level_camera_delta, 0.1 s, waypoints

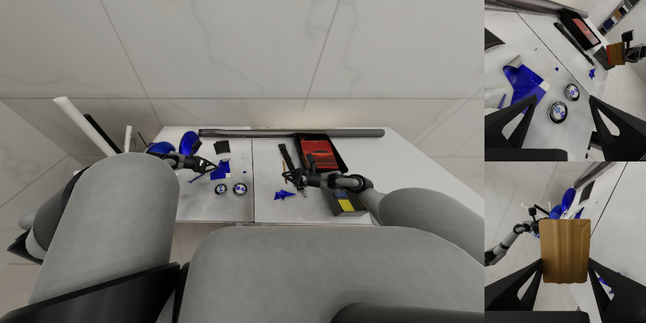R 196 489 378, -88 27 39, 43 80 42, 72. L -153 504 456, 83 49 28, 53 -50 -69, 88. Base. Camera 648, 0 72 69, 100 0 0

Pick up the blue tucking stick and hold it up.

R506504495500498504488 L496503501501502505502 B500500500
